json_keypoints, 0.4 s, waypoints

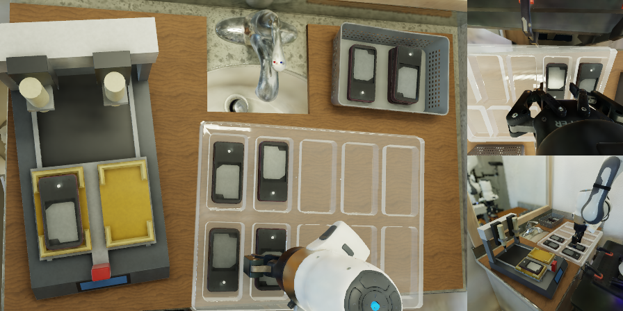R 326 -41 41, 0 0 -100, -2 100 0, 69. Camera 435 236 868, 8 -23 -97, 6 -97 23
{"arm": {"points": [326.4, -41.3, 161.1, 327.0, -85.9, 41.2, 325.1, 3.3, 41.1]}}

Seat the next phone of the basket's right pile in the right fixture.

{"arm": {"points": [357.5, -63.3, 225.8, 357.4, -107.9, 105.8, 356.5, -18.9, 105.7]}}
